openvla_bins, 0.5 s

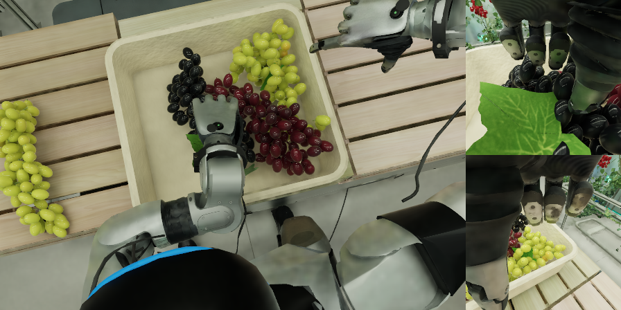R 179 -146 558, 11 15 98, 95 26 -14, 89, tips -18 -55 135, -19 -168 127, 3 -89 86, 15 -87 85, 32 -94 83. L -10 -51 671, 10 12 99, -10 -99 13, 43, tips -1 79 134, -3 137 137, 9 87 86, 22 90 85, 38 96 78. Camera 1022, 0 -21 -98

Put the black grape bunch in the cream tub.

128 128 128 128 128 128 255 128 128 128 128 128 128 128 128 128 128 128 128 128 128 128 129 128 130 128 128 128 0 128 128 128 128 128 128 128 128 128 128 128 128 128 128 128
